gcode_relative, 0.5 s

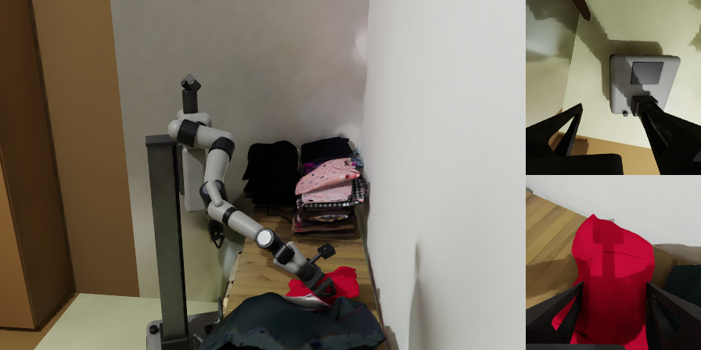R 358 -694 86, 71 9 -70, 14 -99 2, 89. L 154 247 -221, 6 -1 -100, 0 -100 1, 89. Base. Camera -150 -1857 919, 24 91 -34, 97 -25 0

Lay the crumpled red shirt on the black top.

T1 G91 G1 X0.7 Y-0.4 Z0.1 A-0.1 B-0.3 C0.4 S14.2
